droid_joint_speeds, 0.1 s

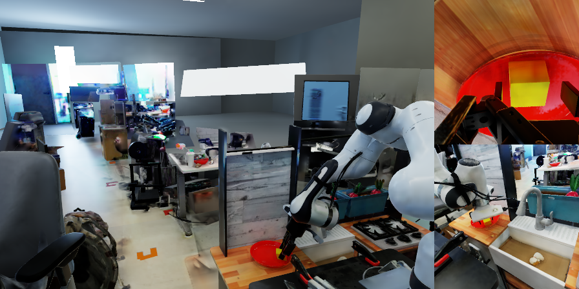R joints -31 61 26 -118 -12 180 -65, 567 60 28, 17 35 -92, -87 50 3, 68. Camera -349 609 747, 94 -27 -23, -27 -96 0

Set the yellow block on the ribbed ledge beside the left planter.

[0.00, 0.00, -0.01, 0.00, -0.02, -0.01, -0.02, 0.23]
